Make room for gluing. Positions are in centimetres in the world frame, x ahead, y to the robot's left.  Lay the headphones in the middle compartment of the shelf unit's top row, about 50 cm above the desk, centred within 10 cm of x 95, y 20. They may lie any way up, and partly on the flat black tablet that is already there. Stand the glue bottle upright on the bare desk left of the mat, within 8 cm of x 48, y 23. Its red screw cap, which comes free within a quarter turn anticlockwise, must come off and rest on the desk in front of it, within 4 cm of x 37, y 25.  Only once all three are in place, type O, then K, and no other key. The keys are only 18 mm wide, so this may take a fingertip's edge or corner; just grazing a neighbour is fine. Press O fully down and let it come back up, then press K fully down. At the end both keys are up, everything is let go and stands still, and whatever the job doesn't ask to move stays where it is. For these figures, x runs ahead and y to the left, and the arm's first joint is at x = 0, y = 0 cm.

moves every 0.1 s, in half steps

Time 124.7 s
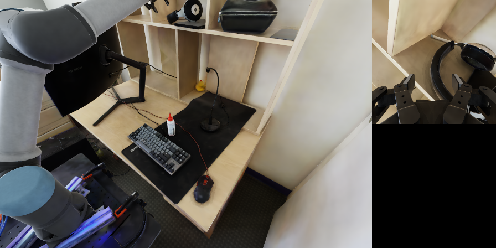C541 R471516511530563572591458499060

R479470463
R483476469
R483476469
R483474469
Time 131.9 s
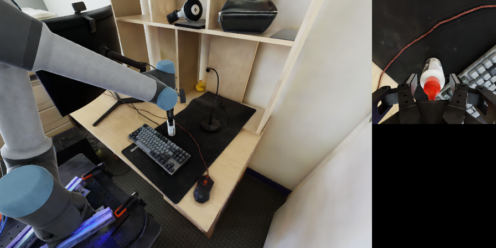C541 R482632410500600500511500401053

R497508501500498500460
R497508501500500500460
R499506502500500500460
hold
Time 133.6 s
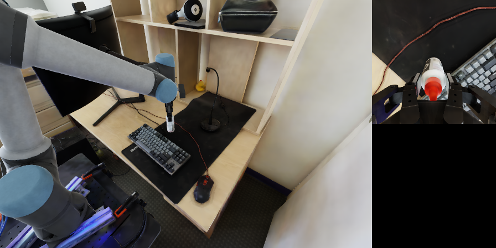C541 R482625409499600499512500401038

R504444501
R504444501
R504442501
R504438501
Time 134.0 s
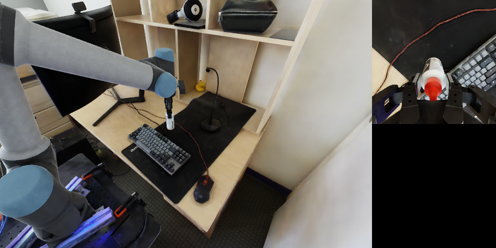C541 R481620409499600499512500401038

R504438501
R506436502
R506444502
R506454502
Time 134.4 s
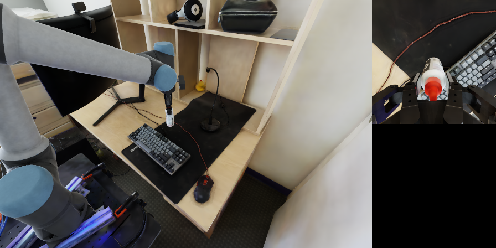C541 R482615409499600499512500401038

R504466501
R504476501
R504480501
R504484501
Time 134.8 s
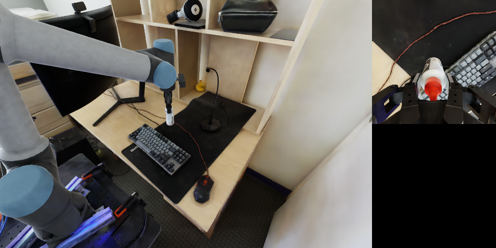C541 R482612410499600499512500401038

R504484501
R504486501
R504490501
R502494501
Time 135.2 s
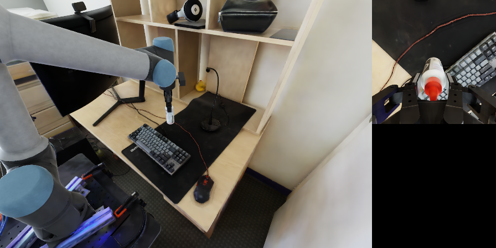C541 R482611410500600500512500401038

hold
hold
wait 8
R475508517
R407524554500498500490
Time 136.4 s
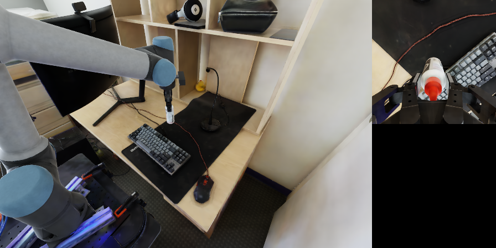C541 R481610410500600500511500401038

R313546600500494500490
R323542593500494500490
R250556610500492500490
R303544579498492499490
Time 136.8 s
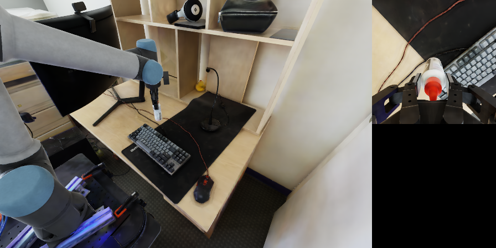C541 R464614420500600501513501401038

R250554580498492499490
R307542555497494501490
R282546547499492502490
R309540533499494502490
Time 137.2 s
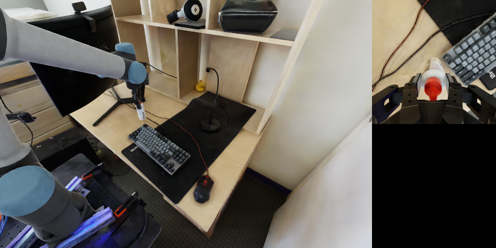C541 R434620430500600500516500401038

R355532521
R402522513
R443514506
R470508502
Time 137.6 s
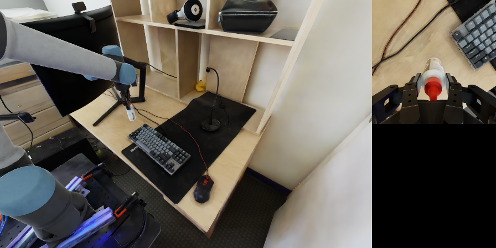C541 R421623432500600500517500402038

R483504500
R492504499
hold
hold
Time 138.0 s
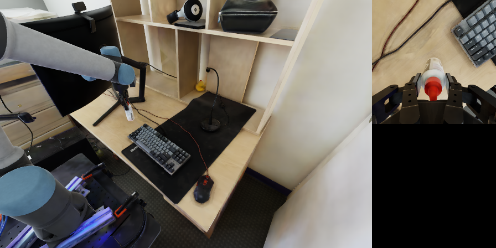C541 R419624432500600500518500402038

R504500499
R504498499
R504498499
R504498499
R504498499
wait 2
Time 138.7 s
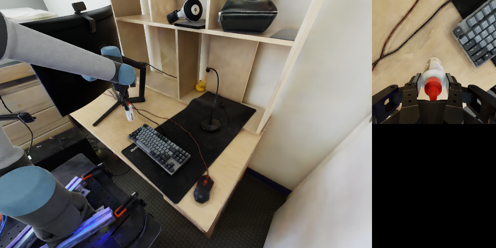C541 R419624432499600500518500402038

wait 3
R499510502
R499522502
R499534502
R498544499
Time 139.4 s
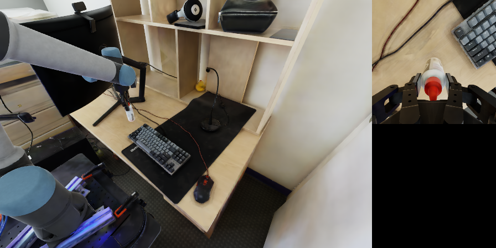C541 R419626432500600500518500402038

R498550499
R498548499
R499542497
R497534497
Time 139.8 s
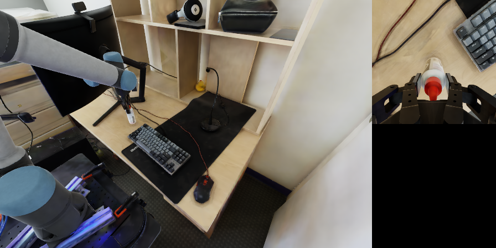C541 R420630432500600500518500402038

R497528497
R497524497
R497520497498500499514
R497516497498500499514
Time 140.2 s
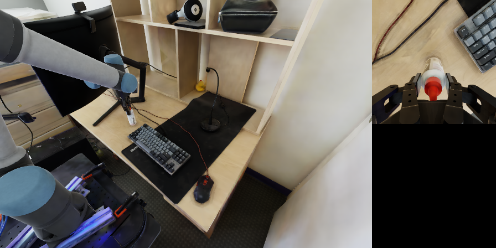C541 R420633432500600500518500402038

R499512497498500499514
R496510499500500500514
R496496499500500500514
R496484499
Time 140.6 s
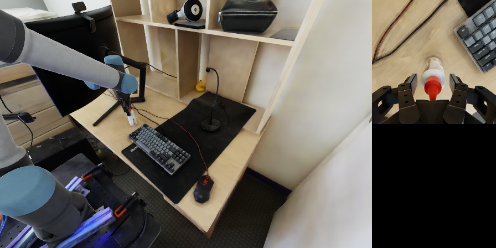C541 R420633432500600500518500402052

R496470499
R498458499
R500460500
R499468502500500500493
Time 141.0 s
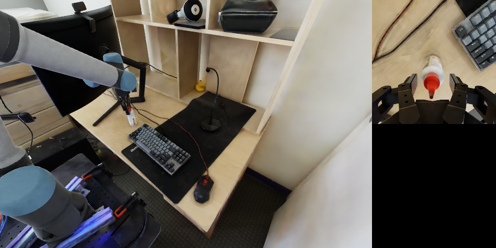C541 R419630432500600500518500402052

R499476502500500500493
R501484503500500500486
R501488503503500499486
R501492503503500499488
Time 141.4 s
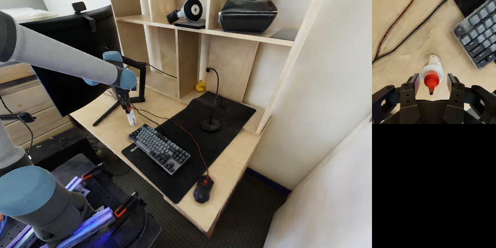C541 R419629432499600499518499402045

R501492503503500499491
R501496503500500500460
R499500502500500500462
R500502500500500500463
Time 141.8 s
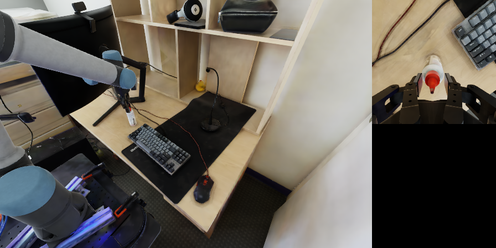C541 R419628432500600500518500402032

R500504500500500500464
R500506500500500500473
R500506500500500500477
R500506500500500500477
R498508499500500500477
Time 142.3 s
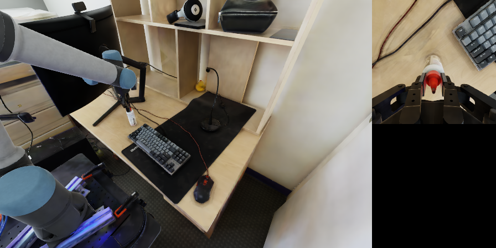C541 R419628432500600500518500402023

R499508497500452500490
R499508497498404499490
R499506497498360499490
R499506497498330499490
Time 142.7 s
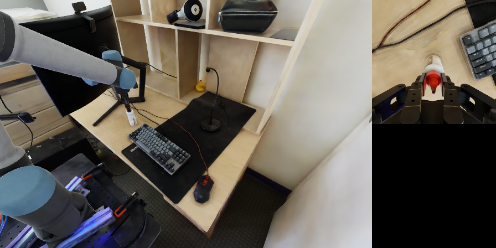C541 R419628432500600501548500412023

R499506497498314499490
R499506497497306501490
R499506497497300501490
R497506497497292501490
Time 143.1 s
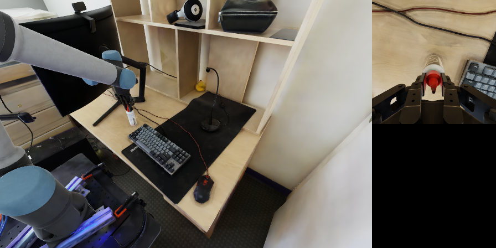C541 R419628432501600501593500464023

R499504497497334501490
R499500497497374501490
R499488497497414501490
R499476497499452502490
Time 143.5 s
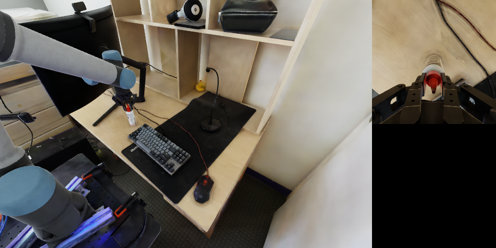C541 R419628432500600500598500519023

R499464497500476500490
R500456500500488500490
R502458501
R497458497
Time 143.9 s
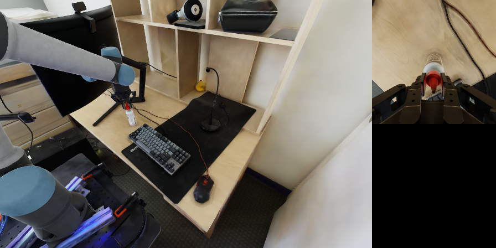C541 R419624432500600500596500526023

R491458490
R486458487
R483456483
R481456481
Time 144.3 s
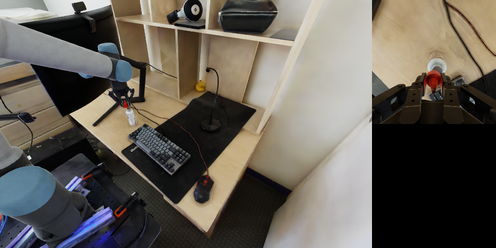C541 R418620430500600500596500527023

R479456480
R484466484
R489476488
R493486491
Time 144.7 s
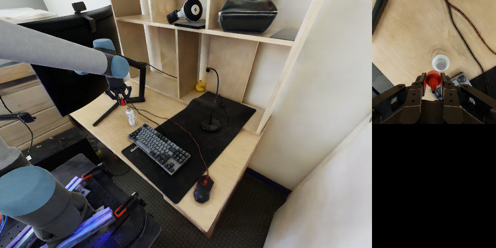C541 R416616428500600500596500527023

R496492494
R497496497
hold
hold
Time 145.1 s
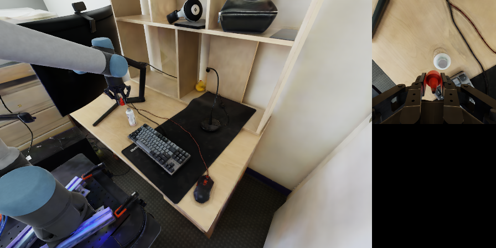C541 R415615428500600500596500527023

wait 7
R495520496
R476564483
R449618463
R422668437
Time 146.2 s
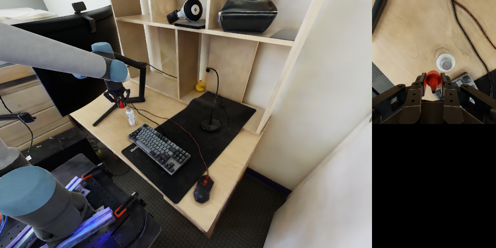C541 R414619427500600500596500527023

R404694411
R400690397
R417654405
R440604430
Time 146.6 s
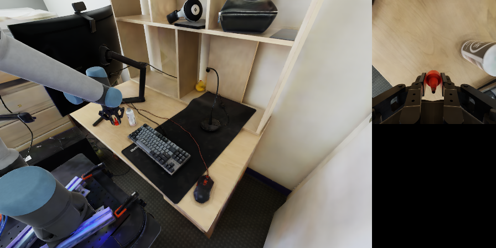C541 R402643416500600500596500527023

R463560455
R481532476
R489514488
R496506494
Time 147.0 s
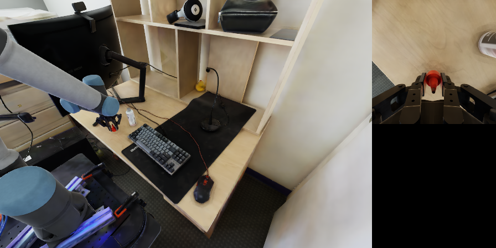C541 R399649412500600500596500527023

R497502497
hold
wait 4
R502512501
R502524501
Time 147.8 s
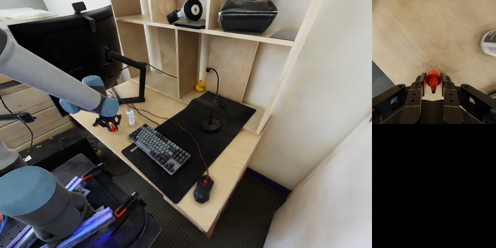C541 R398649411500600500596500527023

R502526501
R502526501
R502524501
R500520500
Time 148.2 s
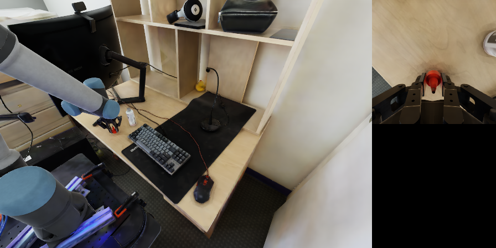C541 R398652412500600500596500527023

R500518500
R500514500500500500522
R500510500500500500522
R500508500500500500522
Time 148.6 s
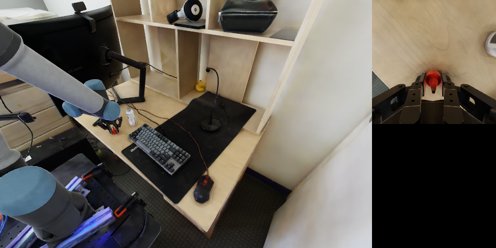C541 R398654412500600500596500527023

R500504500500500500522
R501504498500500500522
R501502498500500500507
R500490500
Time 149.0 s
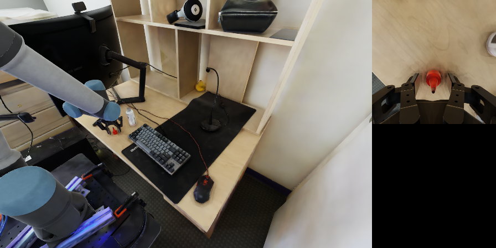C541 R398655411500600500596500527045

R500476500
R502464501
R501454503
R503448503
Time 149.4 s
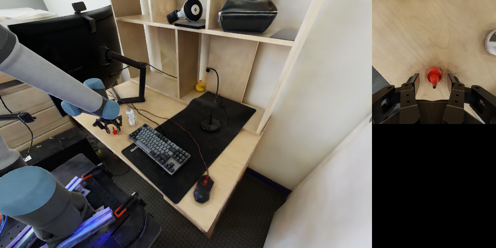C541 R398652411500600499596500527045

R502444505
R502444505
R502442505
R502450505
